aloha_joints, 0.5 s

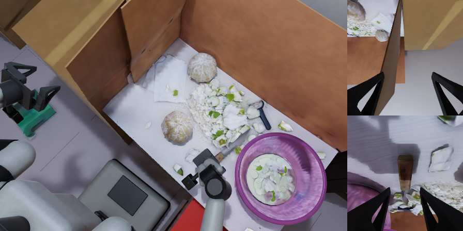R joints -5 65 -10 -123 -62 -47 -66, 424 -264 68, 29 -8 -95, 23 97 -1, 56. L joints 38 71 117 -142 21 -70 -86, 275 250 408, 77 1 -64, 1 100 2, 89. Camera 249 -225 1122, 22 17 -96, 61 -79 0
[0.666, 1.243, 2.036, -2.478, 0.361, -1.214, -1.508, 0.99, -0.092, 1.127, -0.179, -2.145, -1.082, -0.826, -1.152, 0.62]

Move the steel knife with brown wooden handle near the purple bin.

[0.667, 1.248, 2.040, -2.469, 0.369, -1.217, -1.516, 0.99, -0.089, 1.064, -0.178, -2.085, -1.171, -0.853, -1.098, 0.62]
